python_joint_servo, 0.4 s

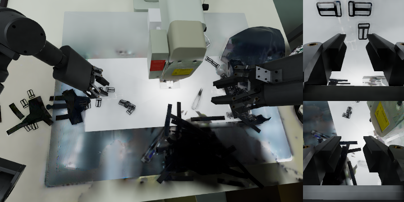R joints -36 71 76 -103 70 119 -22, 434 -166 260, 16 52 -84, 96 -29 0, 32. L joints -139 -96 124 -60 -42 94 -120, 538 158 52, -4 -38 -93, 99 -11 1, 29. Camera 308 54 640, 28 -11 -95, -8 -99 9
right.servo_j([-0.620, 1.236, 1.333, -1.801, 1.216, 2.086, -0.385])
right.gripper.move(0.032)
left.servo_j([-2.432, -1.671, 2.159, -1.043, -0.738, 1.635, -2.091])
left.gripper.move(0.029)

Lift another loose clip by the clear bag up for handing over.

right.servo_j([-0.618, 1.240, 1.327, -1.799, 1.213, 2.086, -0.387])
right.gripper.move(0.033)
left.servo_j([-2.334, -1.632, 2.194, -1.405, -0.751, 1.802, -2.295])
left.gripper.move(0.036)
